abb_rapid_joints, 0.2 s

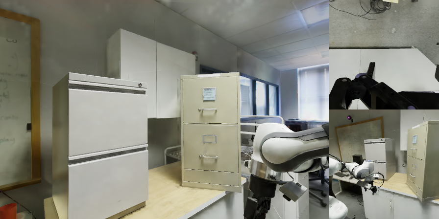R joints 0 -44 -12 -160 2 120 -16, 323 -28 140, 9 18 -98, -10 98 17, 90. Camera 55 511 525, 82 -57 1, -57 -82 -1
MoveAbsJ [0.1,-44.5,-12.2,-160.4,2.2,119.6,-15.7], vmax, fine, tool0;
g_MoveTo 89.8;

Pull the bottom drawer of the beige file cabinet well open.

MoveAbsJ [-1.0,-38.4,-7.6,-156.2,-4.5,124.2,-12.3], vmax, fine, tool0;
g_MoveTo 84.9;
